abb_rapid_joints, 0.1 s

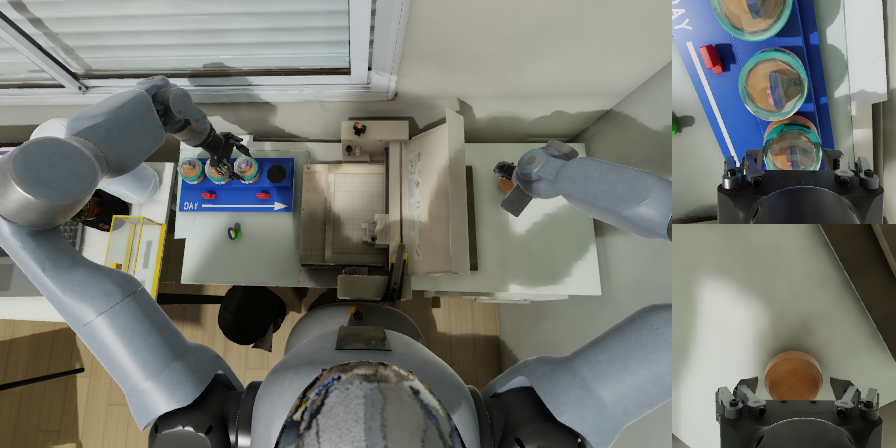R joints -120 -42 48 100 -12 -1 -35, 484 -408 27, 28 -20 -94, 59 81 0, 79. L joints 124 57 -45 -72 119 20 -53, 508 293 65, -9 -32 -94, 97 -22 -2, 64. Camera 145 9 1002, 22 5 -97, 1 -100 -5
T_ROB_R: MoveAbsJ [-120.0,-42.3,47.8,99.6,-12.0,-0.7,-34.7], vmax, fine, tool0;
T_ROB_R: g_MoveTo 79.1;
T_ROB_L: MoveAbsJ [124.0,56.9,-44.7,-71.6,118.6,19.7,-52.5], vmax, fine, tool0;
T_ROB_L: g_MoveTo 63.8;

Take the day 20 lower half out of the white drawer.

T_ROB_R: MoveAbsJ [-121.4,-42.6,48.1,98.5,-12.0,-0.8,-34.1], vmax, fine, tool0;
T_ROB_R: g_MoveTo 80.3;
T_ROB_L: g_MoveTo 22.3;
